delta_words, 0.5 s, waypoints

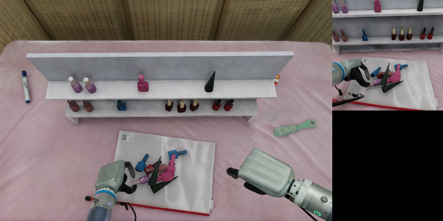R 194 656 59, -39 86 -34, -80 -13 58, 22, tips -27 96 111, -47 121 133, -43 80 86, -55 81 70, -70 83 57. L -103 816 72, 67 74 -6, -21 27 94, 24, tips 5 94 118, 22 119 139, 25 80 89, 38 82 73, 54 83 61. Camera 857, 0 93 36, 100 0 0

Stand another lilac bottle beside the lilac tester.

R right 0 tipaway 0 open 7t500500499i500499500 L left 1 down 21 near 3 tipaway 0 close 4t500500500i500500500
